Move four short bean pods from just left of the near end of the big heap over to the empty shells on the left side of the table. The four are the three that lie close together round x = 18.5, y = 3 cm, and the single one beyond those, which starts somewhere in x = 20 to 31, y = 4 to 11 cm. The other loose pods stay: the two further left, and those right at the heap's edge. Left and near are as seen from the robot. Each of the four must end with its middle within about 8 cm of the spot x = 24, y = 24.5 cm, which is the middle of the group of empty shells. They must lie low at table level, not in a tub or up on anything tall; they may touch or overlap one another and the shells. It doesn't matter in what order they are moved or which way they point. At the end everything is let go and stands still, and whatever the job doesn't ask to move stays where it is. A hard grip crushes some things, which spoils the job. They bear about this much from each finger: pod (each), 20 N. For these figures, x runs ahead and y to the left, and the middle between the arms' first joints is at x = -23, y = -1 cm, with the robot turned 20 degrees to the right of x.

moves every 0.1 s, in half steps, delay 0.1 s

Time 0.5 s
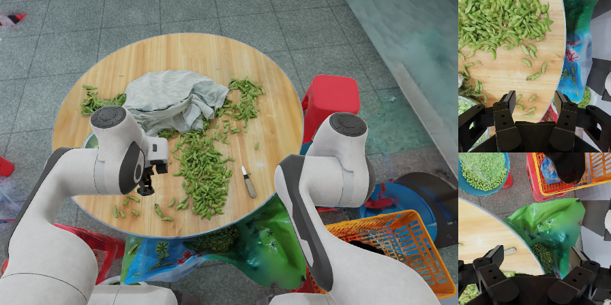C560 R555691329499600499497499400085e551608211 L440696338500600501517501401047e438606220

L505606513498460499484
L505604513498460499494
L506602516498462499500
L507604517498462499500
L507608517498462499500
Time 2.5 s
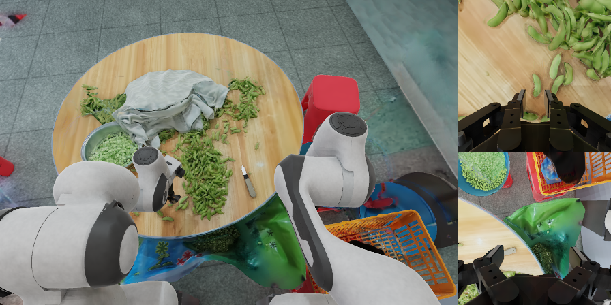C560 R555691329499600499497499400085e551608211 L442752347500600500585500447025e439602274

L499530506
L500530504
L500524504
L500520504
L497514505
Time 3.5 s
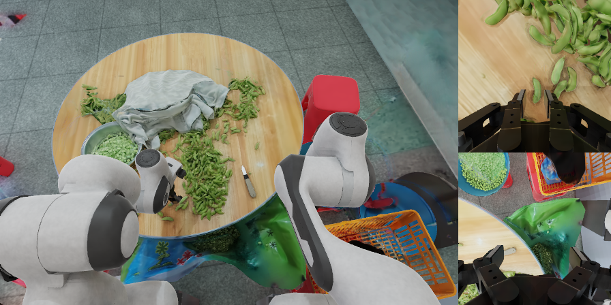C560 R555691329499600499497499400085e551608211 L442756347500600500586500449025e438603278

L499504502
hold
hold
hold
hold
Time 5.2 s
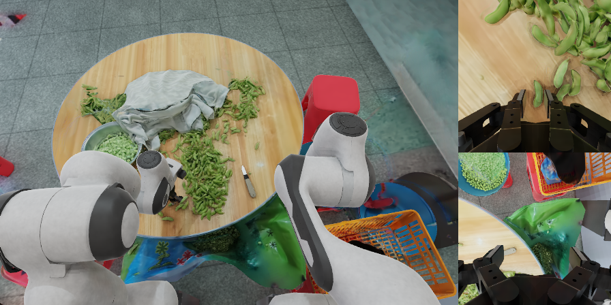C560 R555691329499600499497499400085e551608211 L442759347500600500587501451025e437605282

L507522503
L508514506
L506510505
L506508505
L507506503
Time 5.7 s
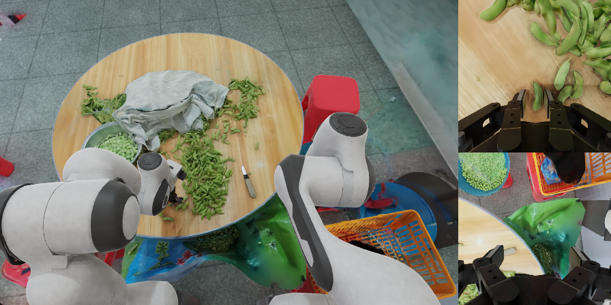C560 R555691329499600499497499400085e551608211 L442761347500600500587500451025e436606285

L507506503500500500489
L505506503500500500489
L504504502500500500492
L502504501
hold
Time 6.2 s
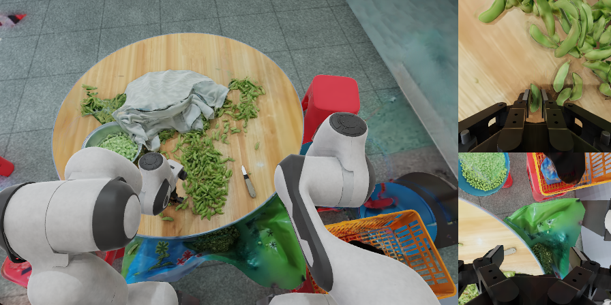C560 R555691329499600499497499400085e551608211 L443762348500600500587500451014e437606285

L502502501
L500488500
L499472497
L499454497
L500436496
L497440492
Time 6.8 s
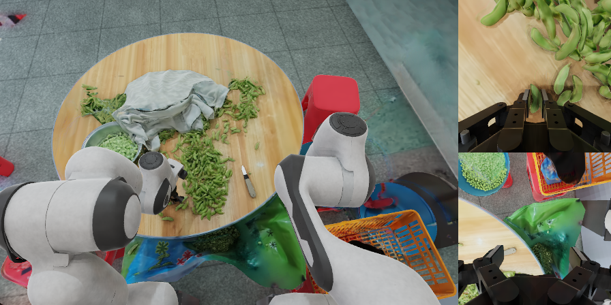C560 R555691329499600499497499400085e551608211 L443761349500600501588500452015e437606285

L495450488
L494464486
L494476481
L494482479
L495482478
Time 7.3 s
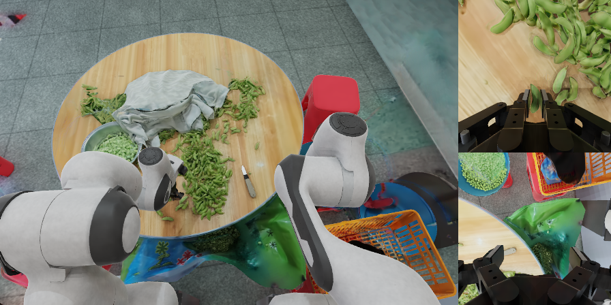C560 R555691329499600499497499400085e551608211 L444756350500600501588501452015e438604279

L494482481
L494484486
L495490491
L497496496
hold
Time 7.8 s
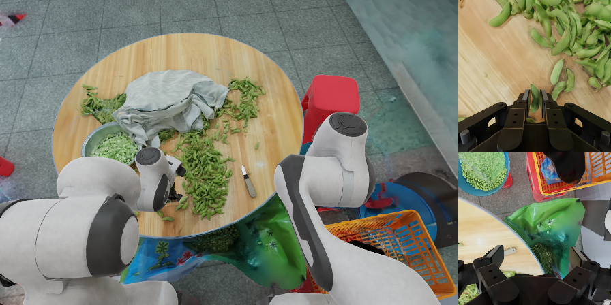C560 R555691329499600499497499400085e551608211 L443754347500600500587500451015e438603276

L501504503
L503504504
L503504504
L503504504
L503504504
L501504503
L501504503
L501504503
L482504500498504499500
L462504495498508499500
L434504490498514499500
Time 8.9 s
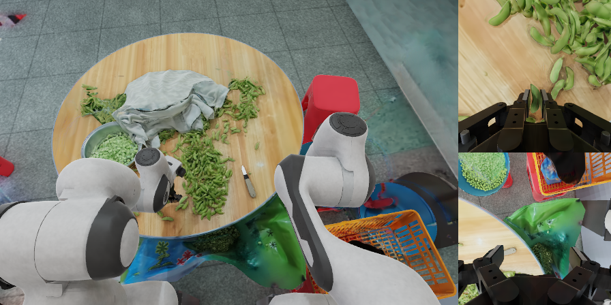C560 R555691329499600499497499400085e551608211 L442754347500600500587500450015e438603275

L411504486500518500500
L415502483500518500500
L412502480500520500500
L415500479502520501500
L423498480502518501500
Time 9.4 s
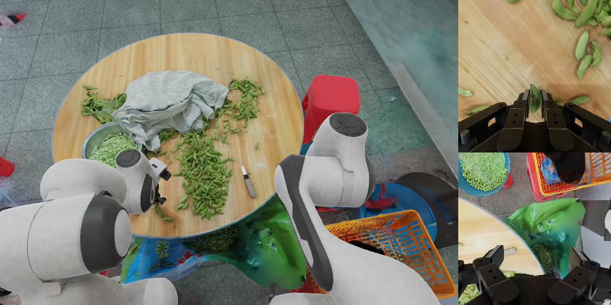C560 R555691329499600499497499400085e551608211 L428754345500600499581499441015e435603275

L430504484502516501500
L442510487502514501500
L452514490502512501500
L467524495502510501500
L479528501504506502500
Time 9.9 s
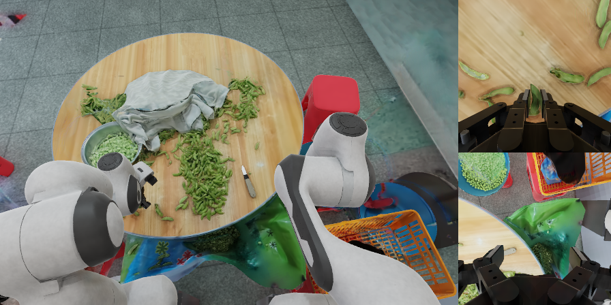C560 R555691329499600499497499400085e551608211 L416755342501600498575499434015e432603276

L488530505
L492530507
L492528507
L490524506
L493520505
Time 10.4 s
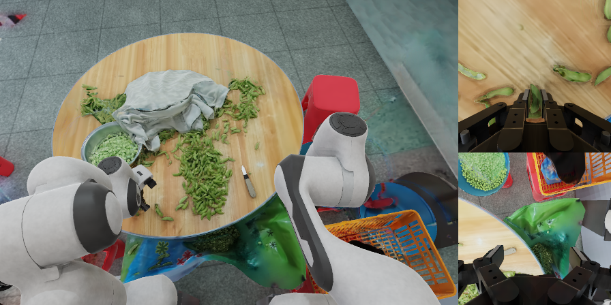C560 R555691329499600499497499400085e551608211 L416759342501600499575499434015e430604280

L496514503
L496510503
L496506505
L496504505
L496504505
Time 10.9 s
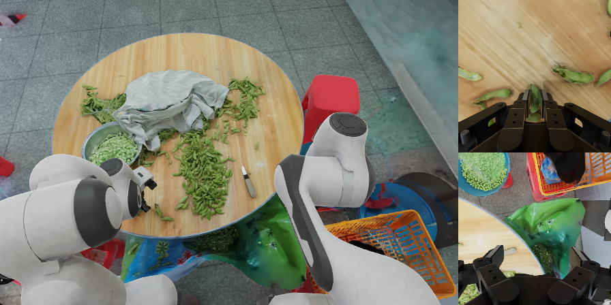C560 R555691329499600499497499400085e551608211 L416761341501600499575498434015e430605282

L496502505
L496502505
L496504503
hold
hold
hold
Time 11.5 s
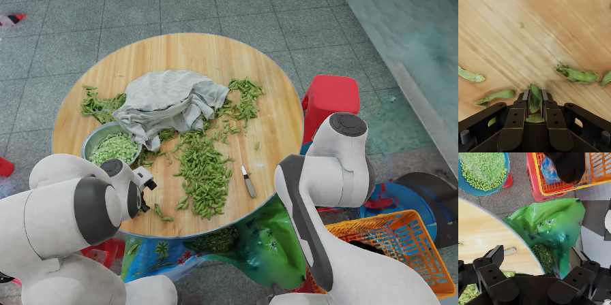C560 R555691329499600499497499400085e551608211 L415762342500600500574500432015e429605282

hold
hold
hold
hold
hold
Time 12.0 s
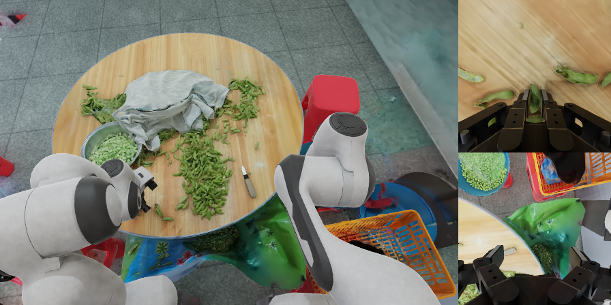C560 R555691329499600499497499400085e551608211 L415762342500600500574500433015e429606283

L500496500500500500506
L500496500500500500506
L504478497
L510462494
L532450493500506500505
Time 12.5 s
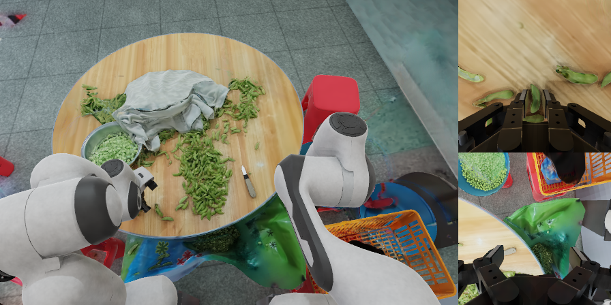C560 R555691329499600499497499400085e551608211 L415761342500600500574501433021e430605281

L554440490498510499505
L581448488498516499500
L597460487498520499500
L598472485499518497500
L598482485497520496500
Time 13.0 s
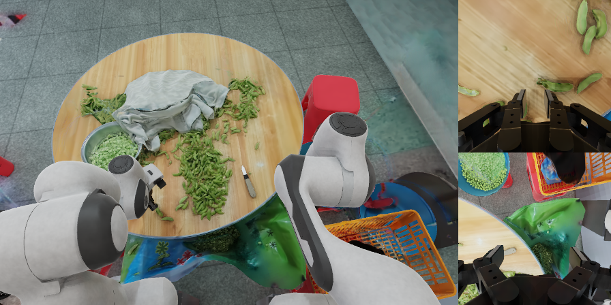C560 R555691329499600499497499400085e551608211 L428755342499600501567502426026e435602275

L591488486496518498500
L581488488496516498500
L563490489496512498500
L552494490496510498500
L541496489498508499500
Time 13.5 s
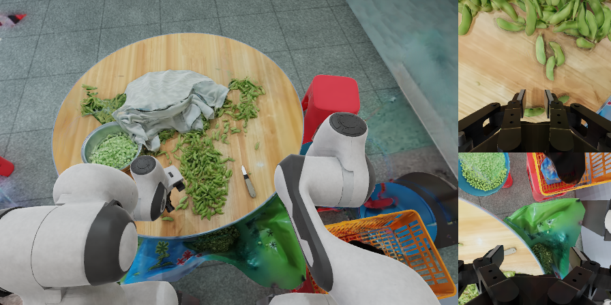C560 R555691329499600499497499400085e551608211 L441755342500600501559501419026e438602273

L536498491498506499500
L533500492
L529502494498504499500
L522502495
L515506496
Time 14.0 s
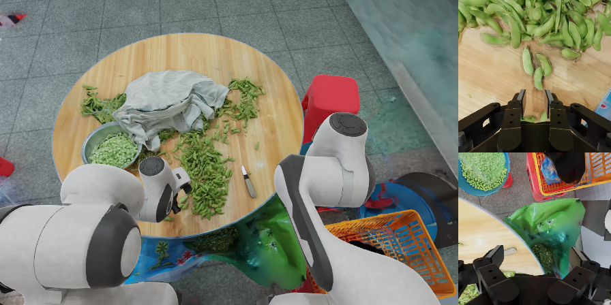C560 R555691329499600499497499400085e551608211 L447755341500600501555501417026e440602273

L508512497
L505518498
L505520498
L504516500
L504512502
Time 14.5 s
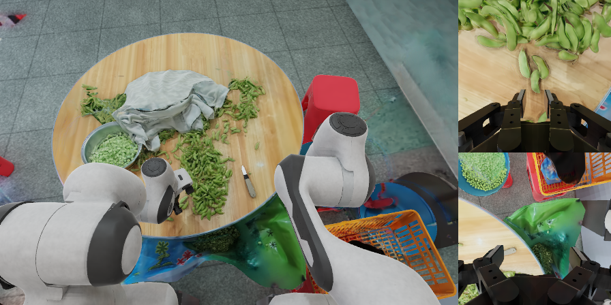C560 R555691329499600499497499400085e551608211 L448757340500600501555500416026e440602275

L503508504
L503506504
L503504504
L500504504
L500504504
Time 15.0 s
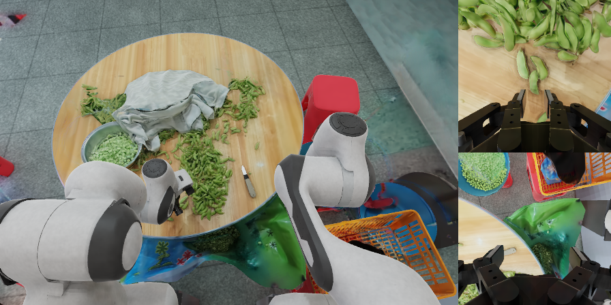C560 R555691329499600499497499400085e551608211 L448758340500600500555500416026e440603276

L500502504
L500500504
hold
hold
hold
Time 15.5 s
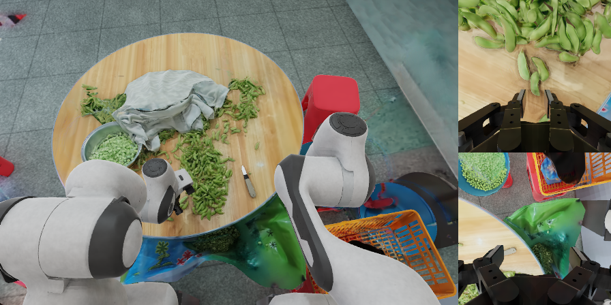C560 R555691329499600499497499400085e551608211 L448758341500600500555500417026e440603277

hold
hold
L502510501500496500500
L502520501500492500500
L501526503500492500500
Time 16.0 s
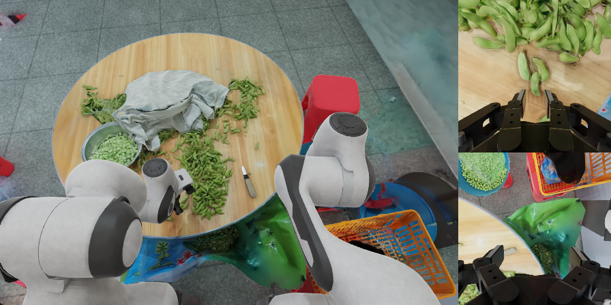C560 R555691329499600499497499400085e551608211 L448758341500600500555500417026e439603277

L501528503
L498522504
L498518504
L497510505
L498506504
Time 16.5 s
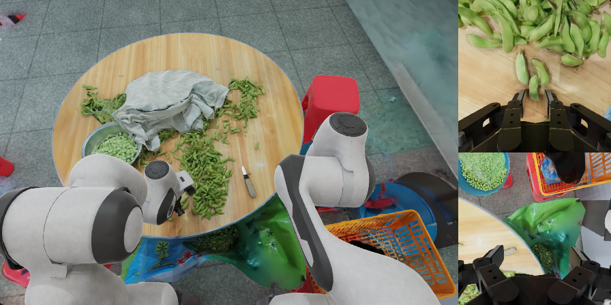C560 R555691329499600499497499400085e551608211 L448762340500600500557500418026e439605282

L498502504
hold
L498500504500498500488
L498498504500498500488
L499500502500500500491
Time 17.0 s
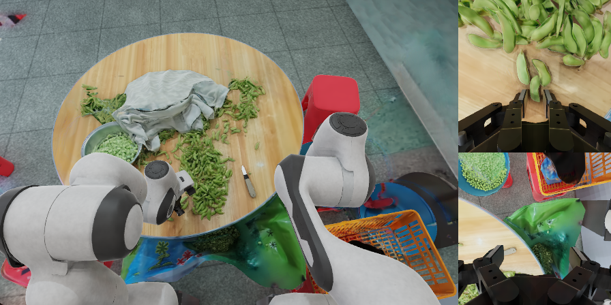C560 R555691329499600499497499400085e551608211 L448762341500600500558500418014e438605282

hold
hold
hold
L499498502
L494498504
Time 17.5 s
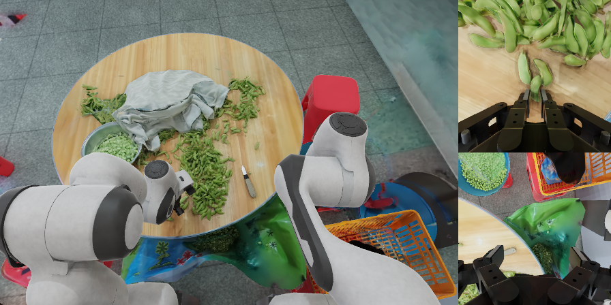C560 R555691329499600499497499400085e551608211 L448762341500600500558500418013e438605283

L491498509
L488498512
L488498510
L489498508
L492486503
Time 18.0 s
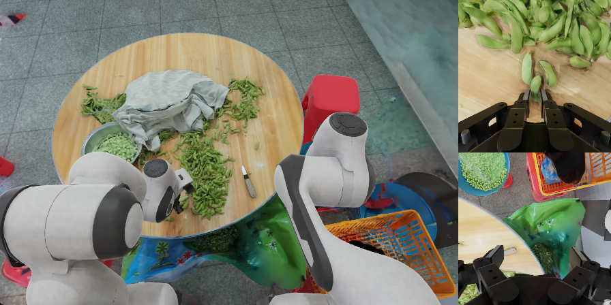C560 R555691329499600499497499400085e551608211 L447762343500600501559500419013e438605282

L493474501
L492456498
L493440497
L494444495
L493454492
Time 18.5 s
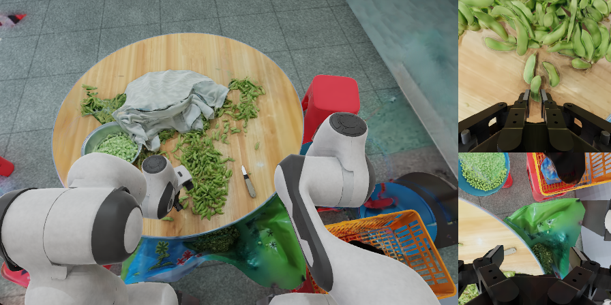C560 R555691329499600499497499400085e551608211 L447758344501600500559500419013e439604280

L492468489
L492480485
L493486483
L492488485
L495490488
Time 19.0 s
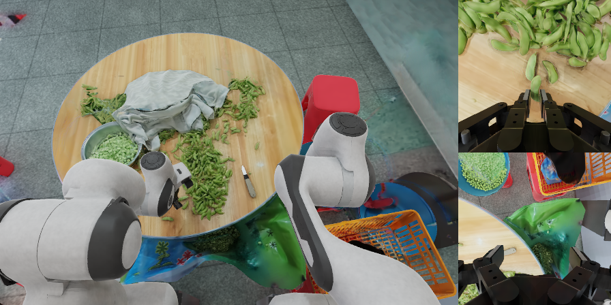C560 R555691329499600499497499400085e551608211 L447755344501600500558499419013e439602275

L496494494
L499496497
hold
hold
L501502503
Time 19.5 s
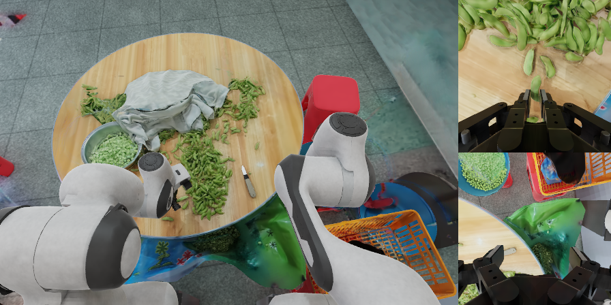C560 R555691329499600499497499400085e551608211 L446754343500600500558500418013e440602273

L501504503
L501504503
L501504503
L501504503
L501504503
L501504503
L495504502500482500500
L486504502500466500500
L470504501500452500500
L457504501500446500500
L443504499500442500500
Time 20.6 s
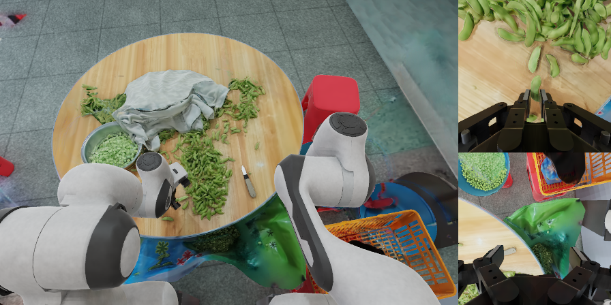C560 R555691329499600499497499400085e551608211 L443754343500600500570500429013e439602273

L435504497500442500500
L427504495500440500500
L422502495500440500500
L418502496500440500500
L416502495500440500500
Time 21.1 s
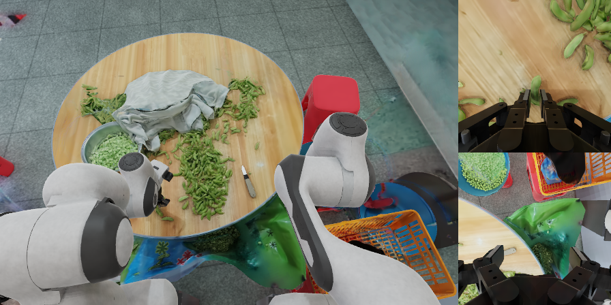C560 R555691329499600499497499400085e551608211 L431754343501600500589499454013e436602273

L417502497500440500500
L419502498500440500500
L421502502499440502500
L425504504499440502500
L433504505499442502500
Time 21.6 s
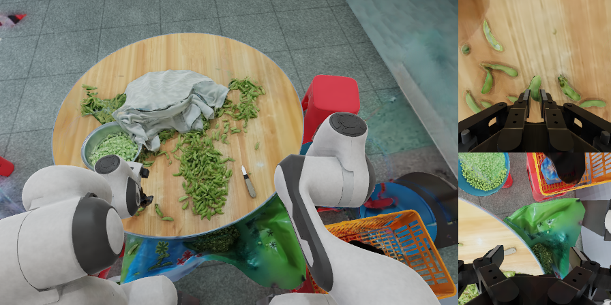C560 R555691329499600499497499400085e551608211 L414753341501600501600500492013e433602273

L439506506497442501500
L450516507497442501500
L458524509497444501500
L473524509497458501500
L481528511499474502500
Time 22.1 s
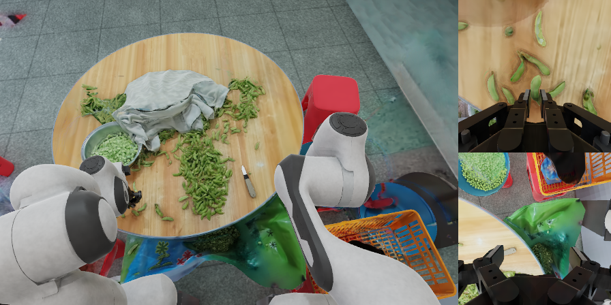C560 R555691329499600499497499400085e551608211 L406754341501600500597499522013e430603274

L489530514499486502500
L490530515501492503500
L490528515502494501500
L491526514502494501500
L491524514502494501500
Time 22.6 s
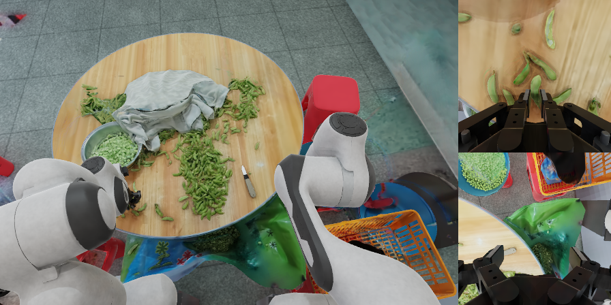C560 R555691329499600499497499400085e551608211 L404758341501600499596499529013e428604279

L496520509
L500516504
L500512504
L500508504
L499506506
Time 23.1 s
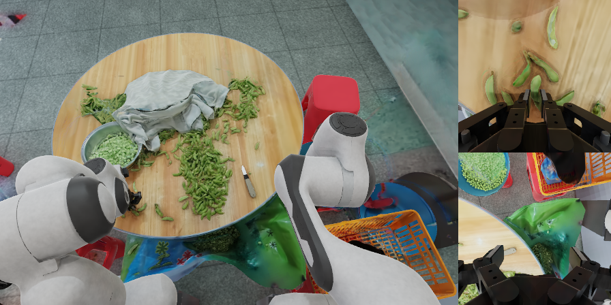C560 R555691329499600499497499400085e551608211 L404760341501600498596499529013e427605281

L499506506
L499506506
L499506506
L500506504
L501504503
hold
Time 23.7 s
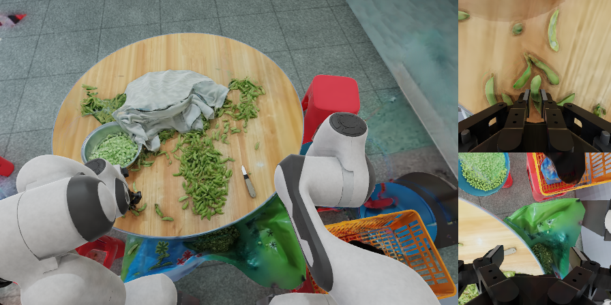C560 R555691329499600499497499400085e551608211 L404761341501600500595499531013e427606282

hold
hold
hold
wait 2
L502498501502502501507
L502498501502502501507
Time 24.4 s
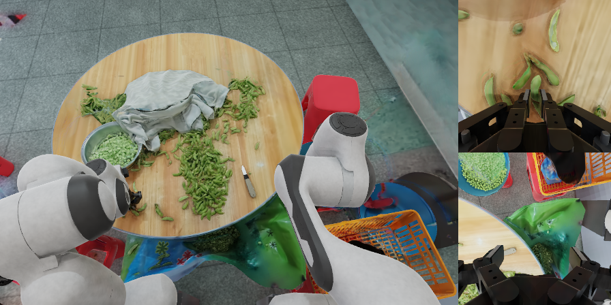C560 R555691329499600499497499400085e551608211 L404761342501600500595499531015e427606282

L506484496499500502505
L512470490
L523458489499516502505
L533446487499530502505
L554450486498542499500
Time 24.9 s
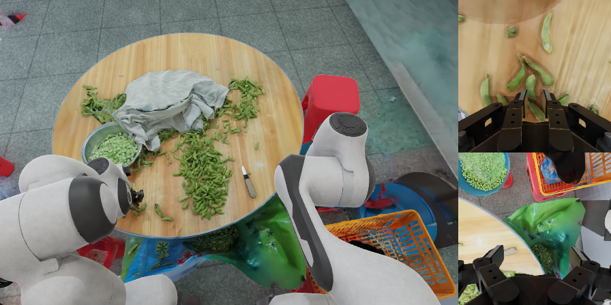C560 R555691329499600499497499400085e551608211 L406759343500600501596500529024e428605281

L572458484498550499500
L588470483498550499500
L596480482497548501500
L580486481497540501500
L579488485497540501500
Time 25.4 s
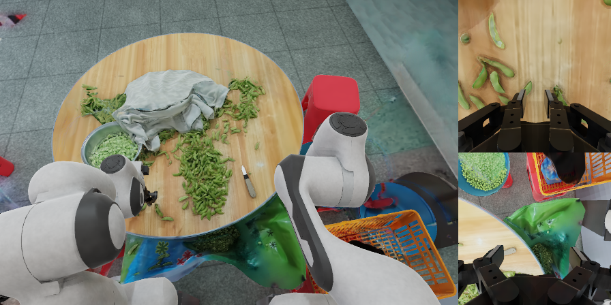C560 R555691329499600499497499400085e551608211 L421755343500600501600500504026e433602275

L576488486497540501500
L571488488499538502500
L577488488500540500500
L581488488500542500500
L570488489500536500500
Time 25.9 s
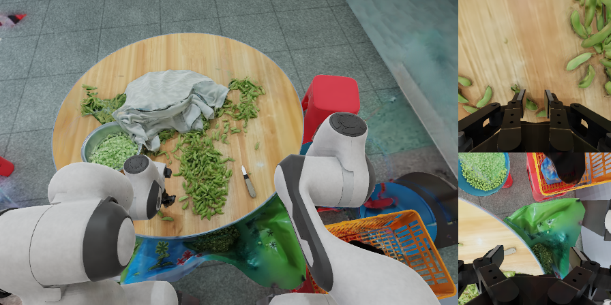C560 R555691329499600499497499400085e551608211 L439755342500600500598500480026e438602274

L564488491500536500500
L554488493500536500500
L547488494500534500500
L531488495500526500500
L526492497500526500500
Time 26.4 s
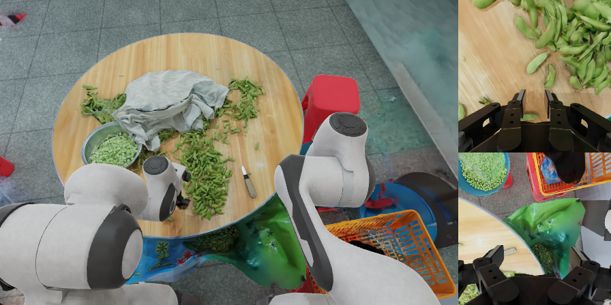C560 R555691329499600499497499400085e551608211 L450755341500600500593500463026e441602273

L519496498500528500500
L516500499500528500500
L515502501500528500500
L510508503500520500500
L503514504500514500500
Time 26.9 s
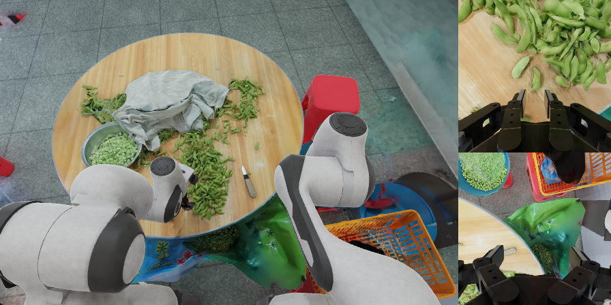C560 R555691329499600499497499400085e551608211 L455755340500600500587500450026e442602274

L498520504499510502500
L496520503499510502500
L496516505499506502500
L493510505
L492506507
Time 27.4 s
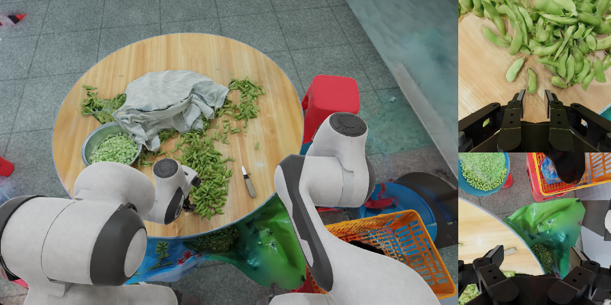C560 R555691329499600499497499400085e551608211 L456757340500600500585500447026e442603276

L492504507
L492502507
L494504508
L495502506
L498502504
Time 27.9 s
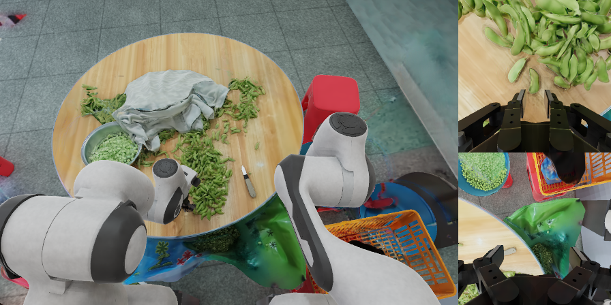C560 R555691329499600499497499400085e551608211 L455758340500600500585500447026e441603276

hold
hold
hold
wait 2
L500510500500502500500
L501520503
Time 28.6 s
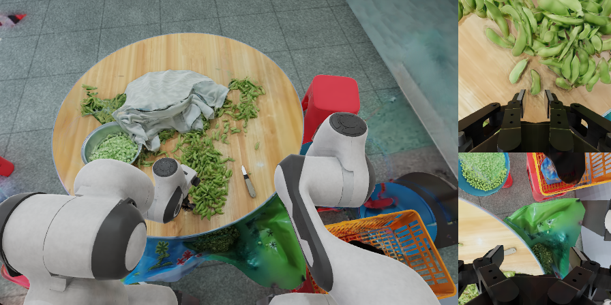C560 R555691329499600499497499400085e551608211 L455758341500600500585500447026e441603278

L501524503
L501526503
L501522503
L503518504
L503510504
